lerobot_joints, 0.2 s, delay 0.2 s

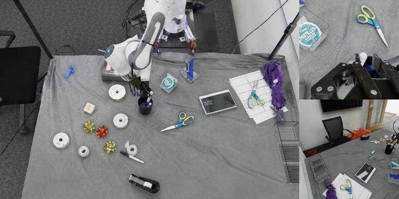R joints -2 29 -29 -112 55 116 29, 564 -163 162, 18 55 -82, 98 -12 14, 32. Camera 1208 -183 1381, -45 1 -90, 0 100 1
{"j1.pos": -1.9, "j2.pos": 28.6, "j3.pos": -28.7, "j4.pos": -112.2, "j5.pos": 55.2, "j6.pos": 116.0, "j7.pos": 29.1, "grip.pos": 36}

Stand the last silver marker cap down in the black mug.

{"j1.pos": -1.4, "j2.pos": 25.1, "j3.pos": -30.3, "j4.pos": -112.5, "j5.pos": 52.2, "j6.pos": 113.7, "j7.pos": 30.8, "grip.pos": 36}
